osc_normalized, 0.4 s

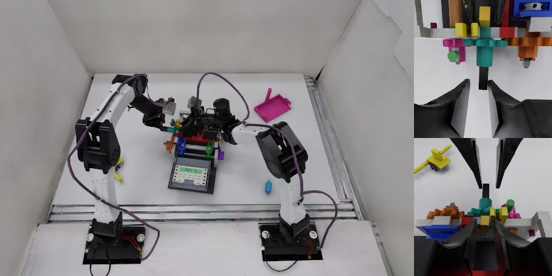R 392 79 129, 15 98 -16, 99 -15 1, 20. L 413 158 118, -5 -62 -78, -99 14 -5, 26. Camera -170 -14 946, 53 -1 -85, -1 -100 0

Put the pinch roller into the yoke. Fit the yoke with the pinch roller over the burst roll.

[-0.010, -0.088, 0.012, 0.000, 0.000, 0.000, 0.57, -0.075, 0.267, 0.039, 0.194, 0.113, 0.227, 0.23]
